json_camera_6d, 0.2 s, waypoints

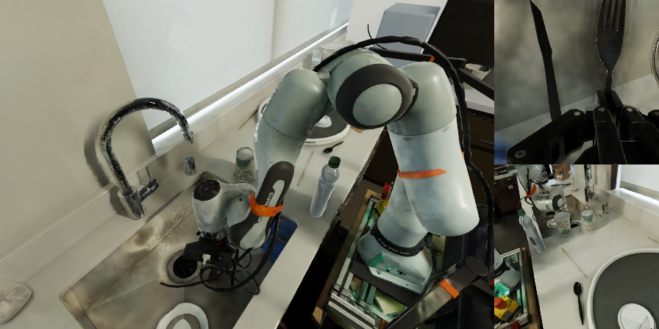R -97 315 815, 1 74 67, -97 -16 18, 8. Camera 824, 0 -73 -68
{"arm": {"position": [-0.097, 0.315, 0.815], "rotation": [-0.243, 0.656, -0.715, -0.970, -0.161, 0.183], "gripper": 0.008}}

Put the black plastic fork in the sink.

{"arm": {"position": [-0.100, 0.329, 0.826], "rotation": [-0.257, 0.664, -0.702, -0.966, -0.177, 0.187], "gripper": 0.000}}
